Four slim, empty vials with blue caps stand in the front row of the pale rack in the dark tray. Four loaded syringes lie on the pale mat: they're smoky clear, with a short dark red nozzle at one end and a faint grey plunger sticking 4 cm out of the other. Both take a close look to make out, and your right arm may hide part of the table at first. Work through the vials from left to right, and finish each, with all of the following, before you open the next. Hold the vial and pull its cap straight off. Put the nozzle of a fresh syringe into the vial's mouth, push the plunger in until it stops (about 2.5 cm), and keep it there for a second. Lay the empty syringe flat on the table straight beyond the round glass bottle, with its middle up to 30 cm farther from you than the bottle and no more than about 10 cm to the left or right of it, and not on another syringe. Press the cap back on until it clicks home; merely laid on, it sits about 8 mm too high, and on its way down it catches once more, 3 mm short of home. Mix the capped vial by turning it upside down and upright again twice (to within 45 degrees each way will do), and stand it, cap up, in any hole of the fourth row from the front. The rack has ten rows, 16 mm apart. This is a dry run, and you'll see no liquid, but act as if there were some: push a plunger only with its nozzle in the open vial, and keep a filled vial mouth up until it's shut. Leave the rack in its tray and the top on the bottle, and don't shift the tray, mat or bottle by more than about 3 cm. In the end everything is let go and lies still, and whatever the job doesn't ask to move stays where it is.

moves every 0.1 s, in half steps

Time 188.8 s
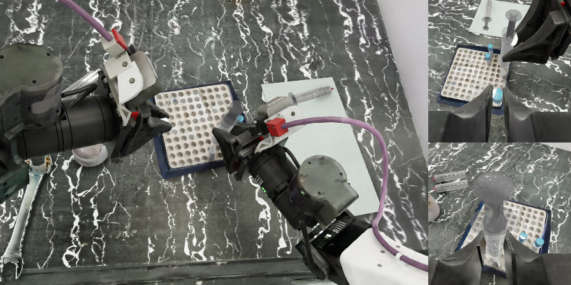C565 R523636317445510583583500556021 L501618310586529542544500410014

R500492502
hold
R500506500
R500506500
R500506500
R500506500
R500506500
R500506500
R500506500
R500506500
R500506500
R500504500
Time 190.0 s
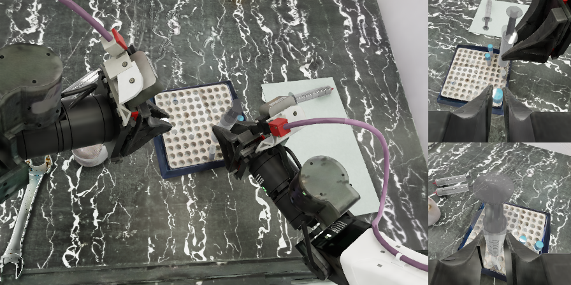C565 R523635318444509583583500556021 L501618310586529542544500410014

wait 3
R498504500
R494504500498498498490
R494514500496498498490
R494522500494498496490
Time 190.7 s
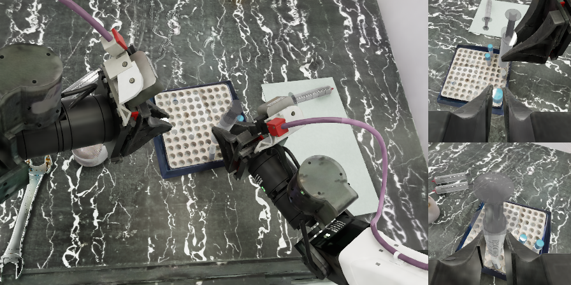C565 R523636318445510583583499556021 L501618310586529542544500410014

R492524500492498496490
R494522500494498496490
R494512500
R494506500
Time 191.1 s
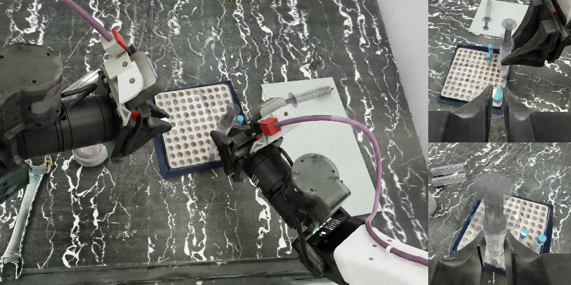C565 R523640318445514582583499556021 L501618310586529542544500410014

R494500500
R494496500
R494494500
R494494500
R494494500
R494494500
R496494500
R496494500
R498494502
R498494502
R500494502
R500494502
R500494502
R500494502
R500494502
R500494502
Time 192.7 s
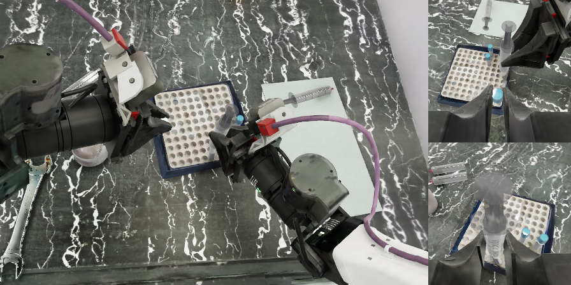C565 R522640318444515582583499556021 L501618310586529542544500410014

R500496502
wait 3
R498498500
R498498498
R498500498
R498502498
R496510498496500498490
R496520498494498496490
R496526498492500494490
R498536498490500493490
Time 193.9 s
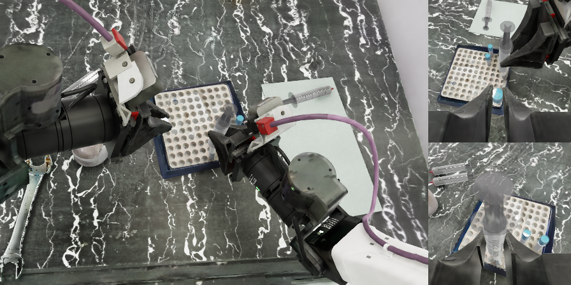C565 R522641318444515582583499556021 L501618310586529542544500410014

R500532498492500494490
R500526498492500496490
R502526496492500496490
R502524494492500496490
R502526494492500496490
R502524494492500496490
R502524494492500496490
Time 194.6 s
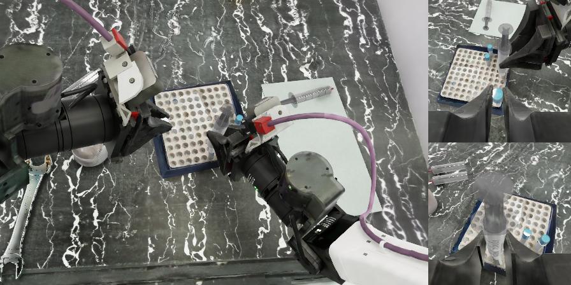C565 R521641318444515582583499556021 L501618310586529542544500410014

R502524494492500496490
R502524494492500494490
R502522494494500494490
R504522494494500494490
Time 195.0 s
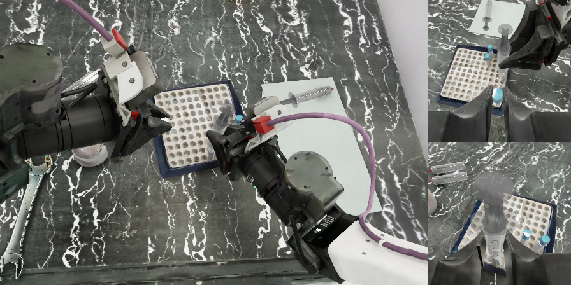C565 R521641318444515582583499556021 L501618310586529542544500410014

R504522494494500496490
R504512492
R504502492498500500490
R504494492500498500490
R504488492502500502490
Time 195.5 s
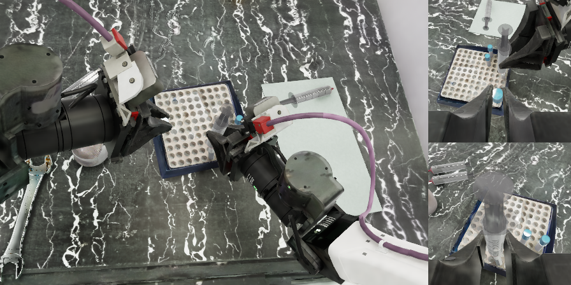C565 R521641318444516582583499556021 L501618310586529542544500410014

R504490492
R504490494
R502490496
R504490496
R502490496
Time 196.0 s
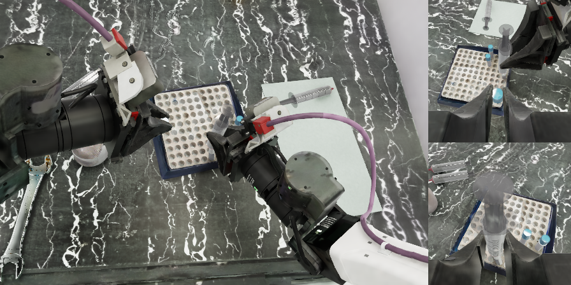C565 R521641318444516582583499556021 L501618310586529542544500410014

R504490496
R502490496
R502482500506500504490
R498472506508500506490
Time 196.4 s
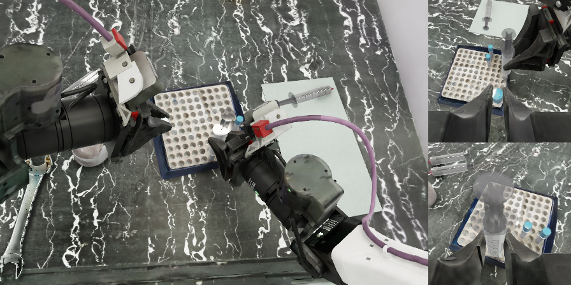C565 R522643316445519581582499557021 L501618310586529542544500410014

R496472508508500506490
R496478508506500506490
R496482506506500504490
R496484506506500504490
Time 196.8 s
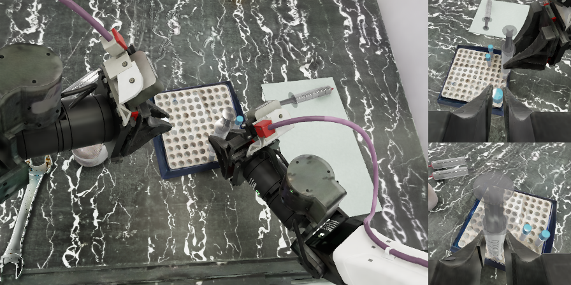C565 R522642317444517581582499557021 L501618310586529542544500410014

R498486506
R498490506
R498494504
hold
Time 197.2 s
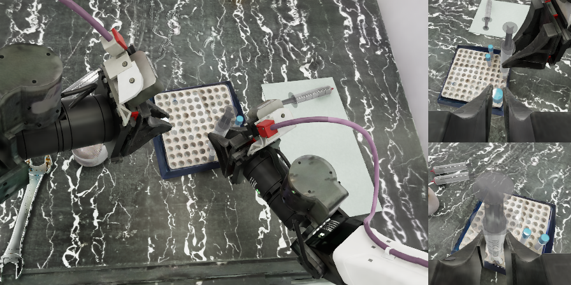C565 R522640317444515582582499557021 L501618310586529542544500410014

hold
hold
R500500500
R500500496
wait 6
R502502496
R502506494498498498490
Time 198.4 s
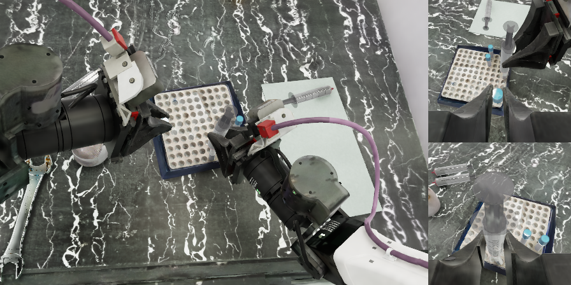C565 R522639317444514582582499557021 L501618310586529542544500410014

R502510494
R502512494
R502514494
R502514494
R502516494
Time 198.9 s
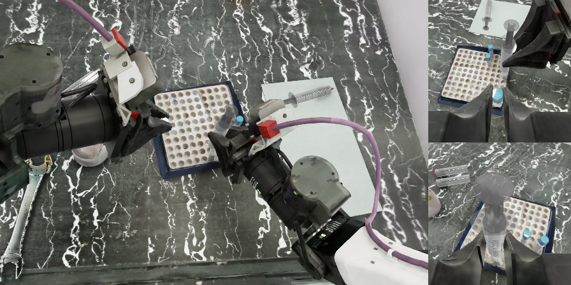C565 R522639317444513582582499557021 L501618310586529542544500410014

R502514494
R502512496
R502512496
R504510496
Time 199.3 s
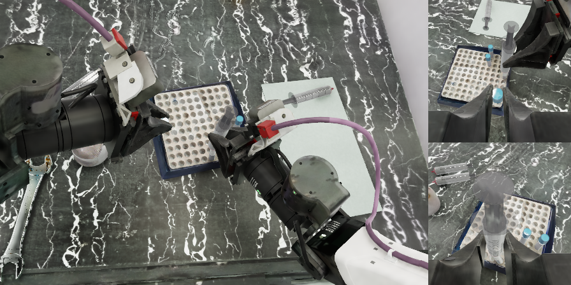C565 R522640317444515581582499557021 L501618310586529542544500410014

R502508498
R502504498
hold
hold
hold
R500500502
R498500502
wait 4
R496502502
R496502502
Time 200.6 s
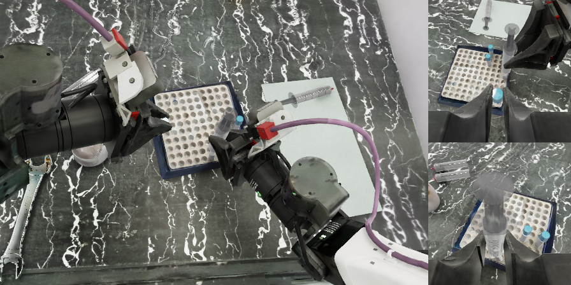C565 R522641316444516581582499557021 L501618310586529542544500410014

R496508502498498500490
R494512502
R496516502496498498490
R496518504
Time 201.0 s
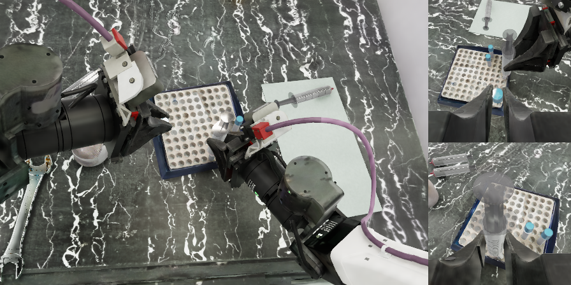C565 R522644316444518580582499558021 L501618310586529542544500410014

R498510502
R498506502
hold
hold
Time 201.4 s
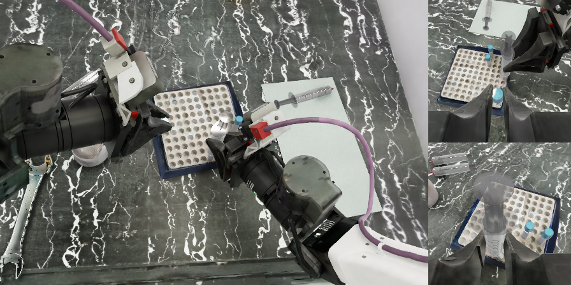C565 R521644316443518580582499558021 L501618310586529542544500410014

hold
hold
hold
hold
hold
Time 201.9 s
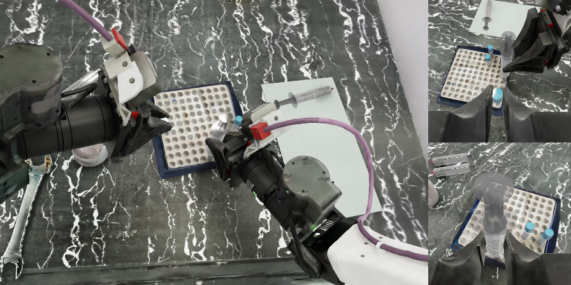C565 R521644316443518580582499558021 L501618310586529542544500410014

hold
L514494507498496502490
L527486512498490504490
L563464516500494500490
L591452513502498498490
